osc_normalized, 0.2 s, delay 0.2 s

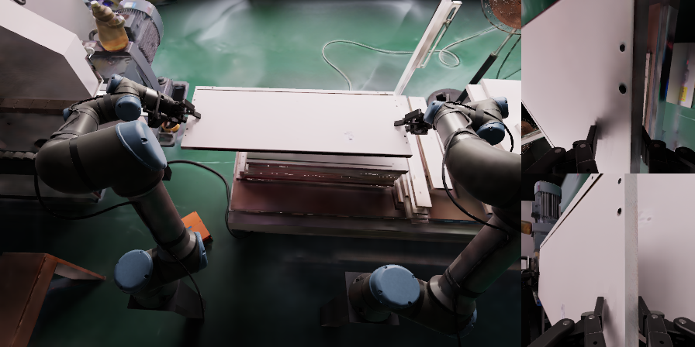R 597 -499 344, 20 80 -57, 0 -58 -81, 38. L 602 301 337, 14 -72 -68, 0 68 -73, 48. Camera -172 -10 1219, 52 3 -86, 6 -100 -1

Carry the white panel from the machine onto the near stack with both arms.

[0.062, -0.121, -0.113, 0.000, 0.000, 0.000, 0.89, 0.078, -0.121, -0.112, 0.000, 0.000, 0.000, 0.80]
